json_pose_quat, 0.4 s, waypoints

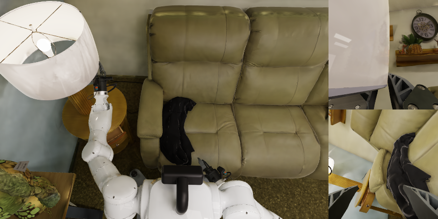R 289 -165 68, 85 51 -14, 13 -45 -88, 85. L 700 448 486, 83 11 55, 13 -99 0, 9. Camera -82 42 1336, 50 2 -86, 4 -100 -1
{"right": {"position": [0.289, -0.165, 0.068], "rotation": [0.480, -0.727, 0.207, -0.445], "gripper": 0.085}, "left": {"position": [0.700, 0.448, 0.486], "rotation": [0.058, -0.475, -0.031, -0.877], "gripper": 0.009}}

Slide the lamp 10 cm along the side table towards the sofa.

{"left": {"position": [0.701, 0.436, 0.501], "gripper": 0.000}}
